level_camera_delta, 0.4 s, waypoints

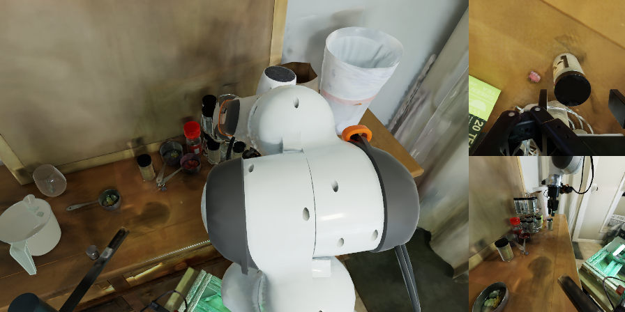R 83 778 611, -8 99 7, -66 0 -75, 66. Camera 898, 1 78 63, 100 -2 0

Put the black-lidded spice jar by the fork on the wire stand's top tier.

R496538505500499500501
